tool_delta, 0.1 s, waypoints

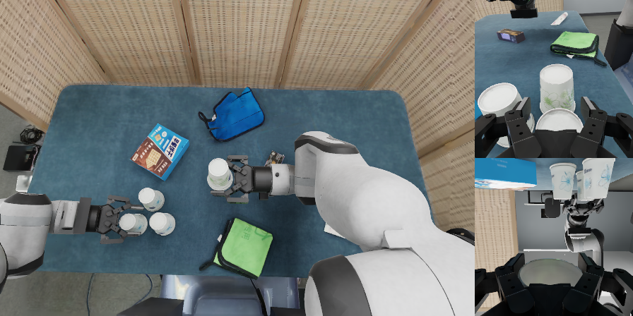R -48 700 206, -100 0 0, 0 1 -100, 69. L -284 797 102, 89 46 1, 0 3 -100, 64. Camera 873, 2 93 36, 100 -2 0

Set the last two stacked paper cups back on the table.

R500500500500501500500 L533499482499500499500
